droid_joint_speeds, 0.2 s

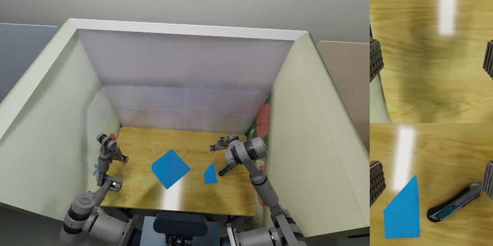R joints -118 -101 -96 115 63 29 -46, 505 -202 173, 29 0 -96, 16 -99 5, 78. L joints 42 91 -98 -108 -23 150 -29, 381 435 127, 1 1 -100, 0 -100 -1, 79. Camera -82 -10 1306, 56 4 -83, 8 -100 1

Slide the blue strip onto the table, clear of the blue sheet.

done
